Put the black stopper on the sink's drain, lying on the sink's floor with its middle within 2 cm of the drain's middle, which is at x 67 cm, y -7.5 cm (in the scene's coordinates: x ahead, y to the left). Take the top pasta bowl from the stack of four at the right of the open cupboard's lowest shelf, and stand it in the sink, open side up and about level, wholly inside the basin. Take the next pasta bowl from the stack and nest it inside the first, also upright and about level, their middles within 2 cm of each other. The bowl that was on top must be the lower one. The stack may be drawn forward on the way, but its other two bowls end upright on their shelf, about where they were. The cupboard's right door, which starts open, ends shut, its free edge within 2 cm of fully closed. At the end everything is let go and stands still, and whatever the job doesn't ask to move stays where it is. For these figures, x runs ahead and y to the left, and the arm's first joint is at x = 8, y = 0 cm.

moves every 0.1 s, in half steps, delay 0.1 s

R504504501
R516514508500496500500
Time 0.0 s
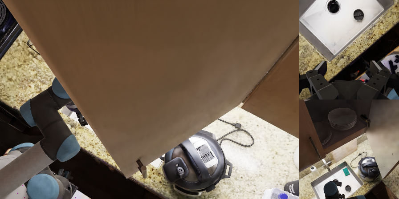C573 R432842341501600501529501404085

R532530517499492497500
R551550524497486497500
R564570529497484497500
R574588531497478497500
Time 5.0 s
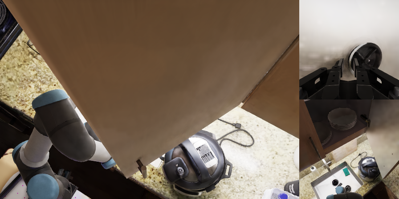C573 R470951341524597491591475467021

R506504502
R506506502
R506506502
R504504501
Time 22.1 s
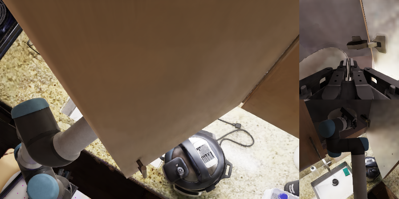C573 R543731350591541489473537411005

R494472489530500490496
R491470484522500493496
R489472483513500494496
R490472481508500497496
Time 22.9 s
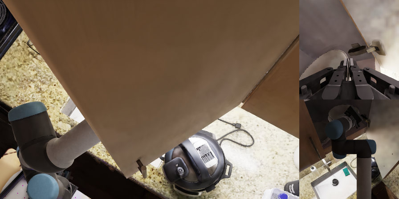C573 R542724345592538497475554420004

R493486495
R494488498
R494488498
R494490498
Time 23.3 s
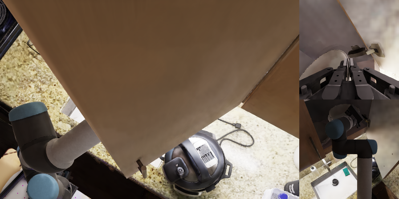C573 R542723344593538497475554420004

R494492498
R494494498
R496496499
R498496499
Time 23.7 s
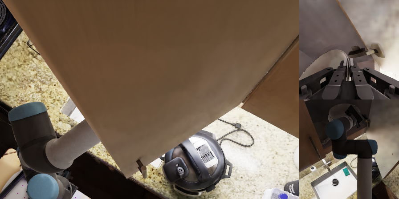C573 R541723344593537497476554420004

hold
hold
hold
hold
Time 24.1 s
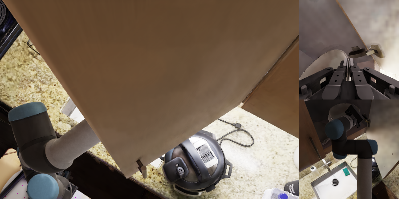C573 R541722344593537497476555420004

R479498492502504501496
R425486471505512504496
R348474437512524507496
R277468399516534508496
R230474366519540505496
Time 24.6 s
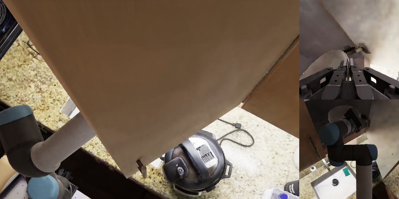C573 R524719337591540490466557425004

R318486404512528502496
R316494393511528500496
R304506375510532497496
R328506391508526497496
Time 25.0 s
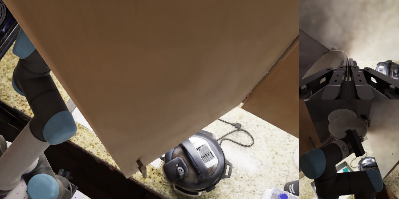C573 R486717316587543475451562439004

R355510399507522494496
R378516410504518495496
R379516408505520493496
R447508458501508496496
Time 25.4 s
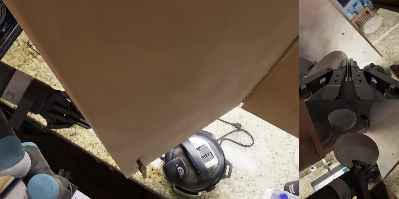C573 R457719297584542464445567450005

R489502489
hold
hold
hold
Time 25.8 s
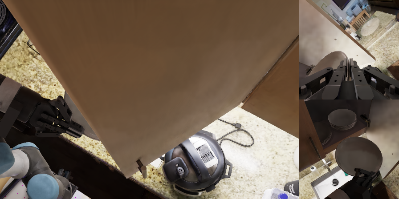C573 R453720293583541463445568451005

R507512505499502502495
R521542519500504506495
R541588537498508512495
R558634556497512518495
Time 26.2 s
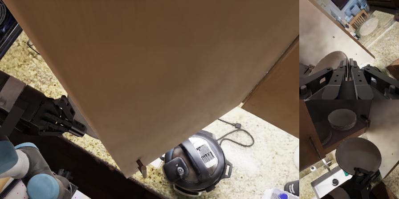C573 R455724295582543461443566452005

R564676567494514521495
R560708572491518522495
R549736568488520521495
R530752561485520518495
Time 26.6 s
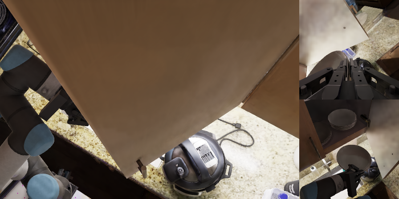C573 R465752305573550454432558455005

R510760547481520516495
R490756531478518513495
R474740511477516510495
R460718498476512506495
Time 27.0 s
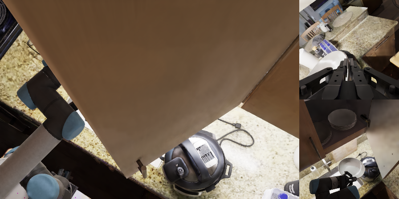C573 R468804315559551438420544460005

R454688485478508502495
R457654479478506500495
R463612479483504500495
R475566486489502500495
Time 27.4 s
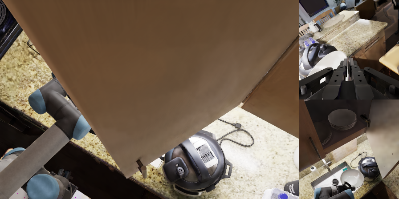C573 R460837312555543428417537459005

R490528494
R499506497
hold
hold
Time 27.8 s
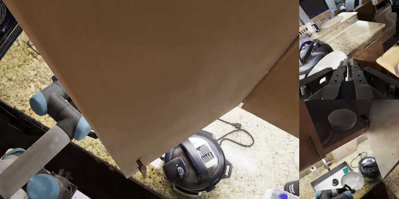C573 R457843311554541427416536458005

hold
R504508506
R511530521501504498495
R521560545504508495495
R531594565507510494495
R536626578507512492495
R532656583507516492495
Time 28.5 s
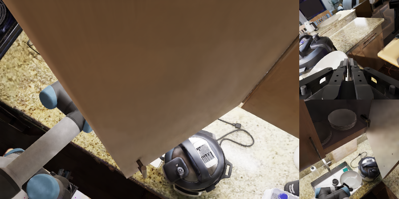C573 R462856319552541425416539463005

R525680585506520490495
R513698578507520488495
R503710565506520485495
R488710547504520484495
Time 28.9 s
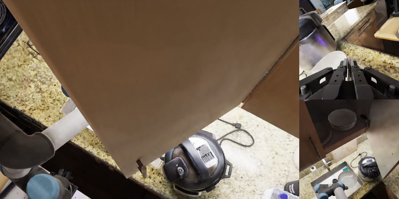C573 R466889333546541421415546475005

R479702533503520486495
R472684517501518487495
R470658506501514487495
R473622498500510489495
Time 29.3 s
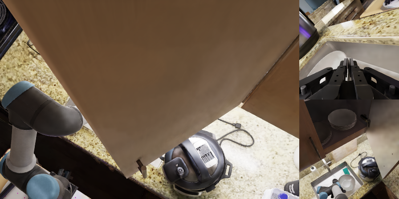C573 R462925338539538416417554486005

R481574499500506494495
R491532501
R497508503
hold
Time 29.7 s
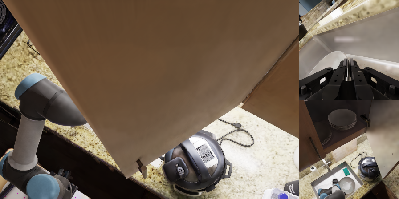C573 R459938338538536415419557488005

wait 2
R500506500
R500508500
R500510500
R500510500
R500510500
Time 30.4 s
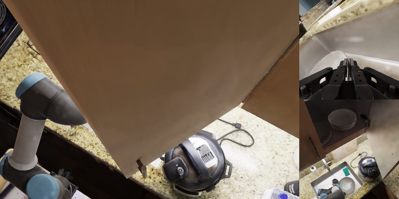C573 R459939338538536415419557488005

R500508500
R500506500
R500506500
R500506500
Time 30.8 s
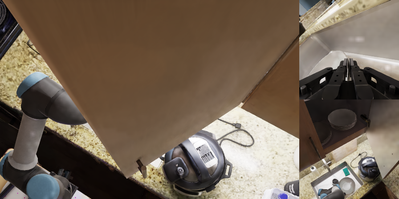C573 R459940338538536415419557488005

R502506501
R502506501
R500506500
R500506500
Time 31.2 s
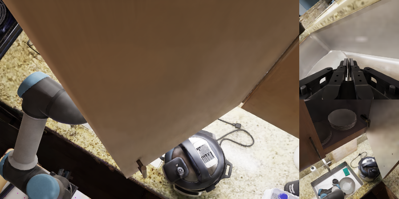C573 R459941338538536415419557488005

R500506500
R500506500
R500506500
R500506500
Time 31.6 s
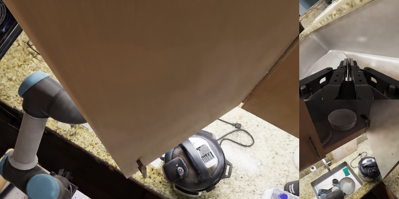C573 R459942338538536415419557488005

R500506500
hold
hold
hold
